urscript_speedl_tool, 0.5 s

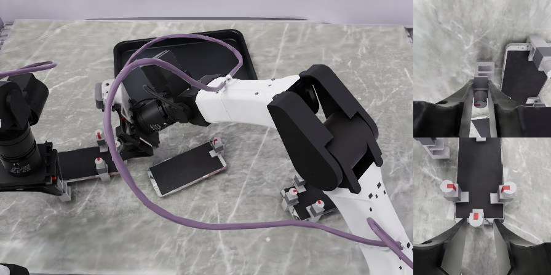R -175 662 431, -85 49 -17, -20 -1 98, 36. L -287 648 335, -16 99 -2, -19 -1 98, 18. Camera 711, 0 82 57, 100 0 0

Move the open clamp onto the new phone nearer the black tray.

speedl(in_tool([-0.001, 0.001, 0.001, 0.00, 0.00, 0.00]), a=5) # right
rq_move(150) # right
speedl(in_tool([0.000, -0.001, 0.000, 0.00, 0.00, 0.00]), a=5) # left
rq_move(255) # left
